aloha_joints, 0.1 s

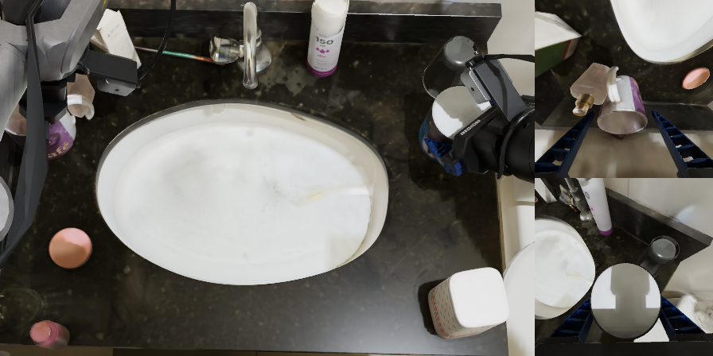R joints -51 -76 49 -94 92 -44 79, 503 -244 67, 47 39 -79, 63 -78 0, 79. L joints -100 39 -104 -37 -73 -85 -26, 507 308 92, -5 28 -96, -99 -15 1, 100. Camera 129 -3 984, 31 1 -95, 2 -100 0
[-1.750, 0.688, -1.821, -0.643, -1.281, -1.490, -0.447, 0.99, -0.883, -1.326, 0.849, -1.649, 1.609, -0.759, 1.373, 0.78]

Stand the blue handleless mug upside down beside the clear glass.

[-1.732, 0.703, -1.831, -0.687, -1.295, -1.454, -0.476, 1.00, -0.876, -1.320, 0.852, -1.646, 1.612, -0.753, 1.374, 0.60]
